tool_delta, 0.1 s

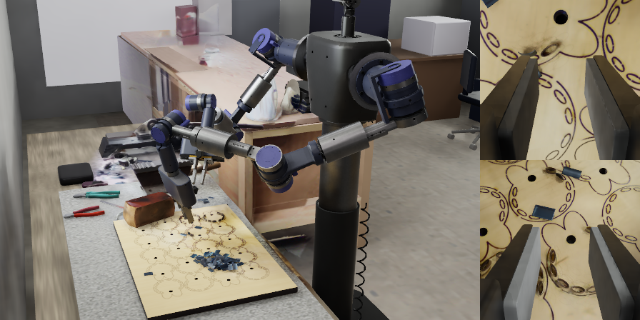R -143 737 1815, -13 72 -68, -98 0 18, 22. L -164 794 1646, 22 96 19, 52 5 -85, 20. Camera 889, 0 34 94, 100 0 0

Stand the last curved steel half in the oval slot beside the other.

R501498501500500500499 L498489503493494530501
